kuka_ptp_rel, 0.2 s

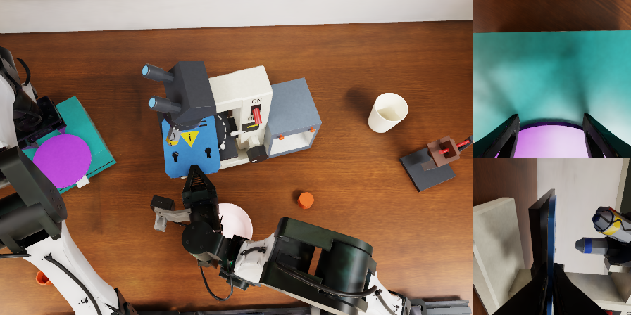R joints 67 124 48 64 57 -80, 303 111 112, 98 18 -10, 10 0 100, 5. L joints 25 127 112 -73 -1 -6, 400 433 101, 2 2 -100, 50 -86 -1, 58. Camera 24 44 888, 37 -3 -93, -4 -100 1

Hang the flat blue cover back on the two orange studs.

R: PTP_REL {A1 0.72, A2 -1.65, A3 -0.76, A4 -1.08, A5 0.70, A6 0.22}
R: GRIP(0.0)
L: GRIP(57.9)
